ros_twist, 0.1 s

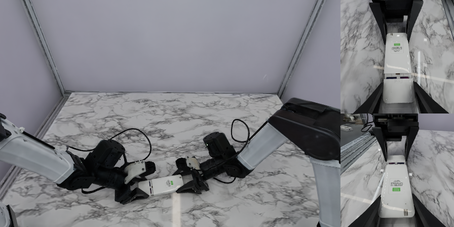R 208 -26 12, -17 87 -45, 98 19 0, 55. L 185 85 20, 15 -71 -69, -98 -20 0, 54. Camera -166 2 638, 76 0 -65, 1 -100 1

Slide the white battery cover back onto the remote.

right_twist: {linear: {x: 0.000, y: 0.000, z: 0.000}, angular: {x: 0.00, y: 0.00, z: 0.00}}
right_gripper: {position: 0.014}
left_twist: {linear: {x: 0.003, y: -0.018, z: 0.011}, angular: {x: 0.00, y: 0.00, z: 0.00}}
left_gripper: {position: 0.048}
